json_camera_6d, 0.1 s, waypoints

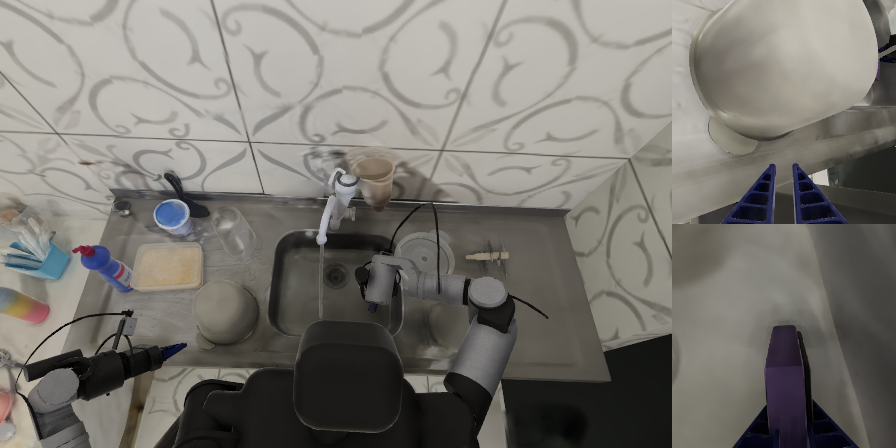R 136 216 1226, 8 20 98, 95 28 -13, 17. L -404 317 971, 61 -13 78, 76 -17 -62, 14. Camera 1128, 2 -48 -88
{"right": {"position": [0.136, 0.216, 1.226], "rotation": [0.299, -0.939, 0.167, 0.951, 0.280, -0.130], "gripper": 0.017}, "left": {"position": [-0.404, 0.317, 0.971], "rotation": [-0.217, -0.976, 0.000, 0.764, -0.170, -0.623], "gripper": 0.014}}

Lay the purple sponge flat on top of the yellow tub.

{"right": {"position": [0.127, 0.201, 1.177], "rotation": [0.291, -0.941, 0.170, 0.953, 0.270, -0.136], "gripper": 0.013}, "left": {"position": [-0.403, 0.316, 0.971], "rotation": [-0.218, -0.976, 0.001, 0.764, -0.171, -0.622], "gripper": 0.016}}
